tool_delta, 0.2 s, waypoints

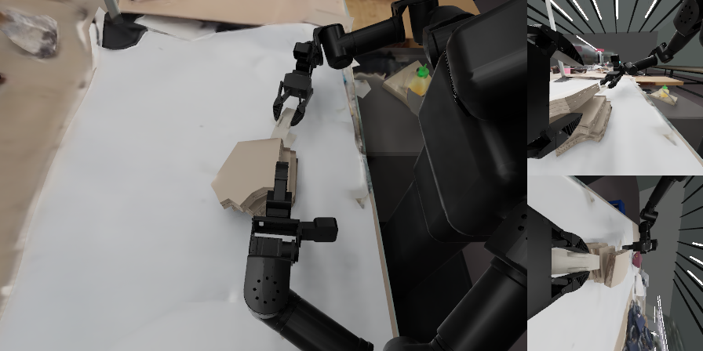R 56 808 713, -33 27 -91, -94 1 34, 40. L 39 749 482, 10 31 95, -3 95 -31, 94. Camera 894, -1 84 54, 100 1 0

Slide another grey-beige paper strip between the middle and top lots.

R511496539501489499460 L500500501500500500500
